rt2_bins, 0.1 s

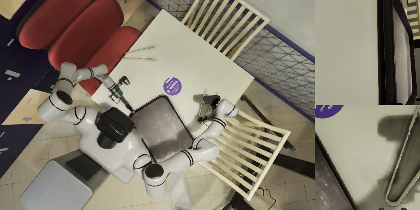R 338 -337 91, -22 1 -98, 64 -76 -15, 29. L 126 50 29, -23 -84 -49, -17 -46 87, 6. Camera 177 -100 1261, 6 4 -100, 60 -80 1

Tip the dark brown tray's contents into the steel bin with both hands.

0 135 132 128 127 124 123 139 129 134 128 128 129 133 255
